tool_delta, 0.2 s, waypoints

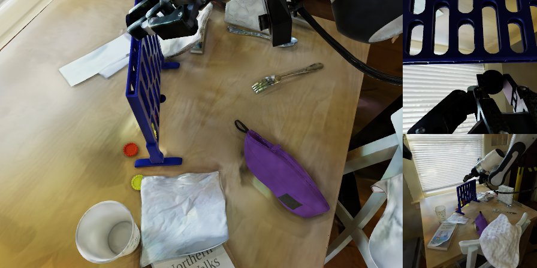R -85 252 299, -82 57 -3, 4 -1 -100, 29. Camera 531, 0 89 45, 100 0 0

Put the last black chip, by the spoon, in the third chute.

R501502506500501499472
